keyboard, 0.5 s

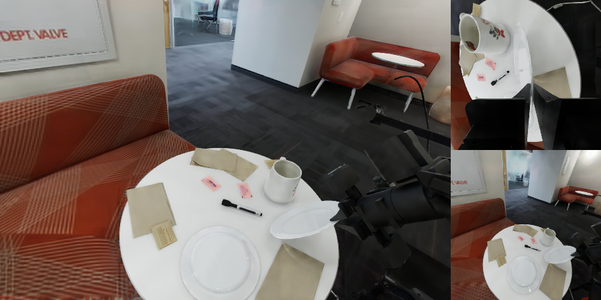R 279 371 284, -24 88 41, 53 47 -70, 1. Camera 522, 7 60 80, 99 -11 0

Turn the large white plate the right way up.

> d1 f29 s29 i12 e13 j9 x1
